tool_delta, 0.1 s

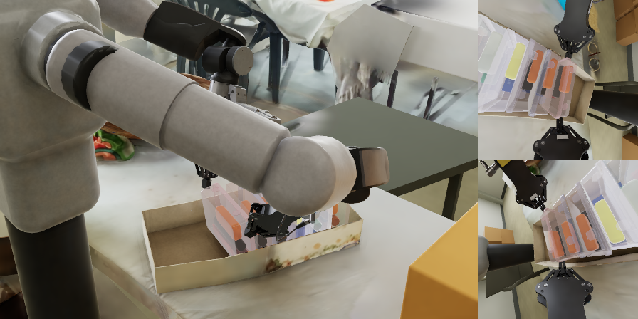R 20 717 945, -62 71 32, 77 63 9, 0. L -68 713 1103, -18 90 -40, -68 -41 -60, 0. Camera 818, 0 51 86, 100 0 0

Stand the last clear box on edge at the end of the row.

R500500496503501498500 L499495496498502502500
